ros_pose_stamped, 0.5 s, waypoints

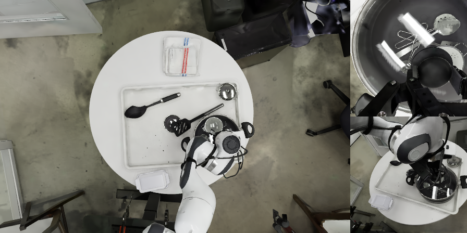R 619 -338 160, 4 -3 -100, 50 86 -1, 46. Camera 650 -115 1526, 4 0 -100, 8 -100 0
pose: {position: {x: 0.6190, y: -0.3383, z: 0.1602}, orientation: {x: 0.260, y: 0.965, z: -0.010, w: 0.022}}
gripper: {position: 0.0458}

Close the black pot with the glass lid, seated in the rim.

pose: {position: {x: 0.6225, y: -0.3401, z: 0.1569}, orientation: {x: 0.260, y: 0.965, z: -0.010, w: 0.023}}
gripper: {position: 0.0053}
